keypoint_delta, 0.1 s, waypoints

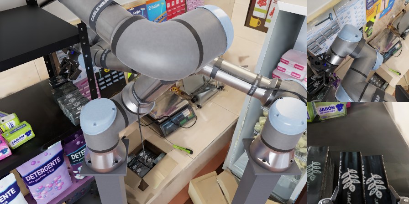R -446 705 1002, -56 69 -45, -64 -2 77, 70. L -241 341 958, 1 88 48, 100 -2 2, 87. Camera 1423, 0 64 76, 100 0 0

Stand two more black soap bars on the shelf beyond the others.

R492503494478500531529502468 L500500500505500500496500500
